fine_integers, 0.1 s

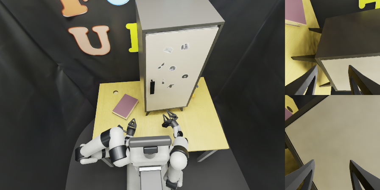R 363 -162 255, 88 48 3, 23 -48 85, 53. L 326 103 220, 97 -21 -14, 9 -21 97, 46. Camera -195 23 1364, 56 0 -83, -4 -100 -3
36342,-16179,25474,14337,13463,19619,5288,32645,10299,22016,15422,10137,11231,4625

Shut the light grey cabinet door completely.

done
